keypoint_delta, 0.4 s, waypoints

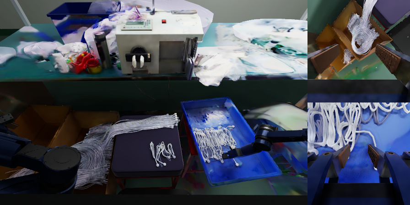R 460 905 380, -3 97 25, 99 0 12, 41. L -525 505 305, 0 95 30, 74 20 -64, 75. Base. Camera 651, 0 73 69, 100 0 0

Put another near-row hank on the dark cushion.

R503500484495500498504500500 L500500500500500500500500500
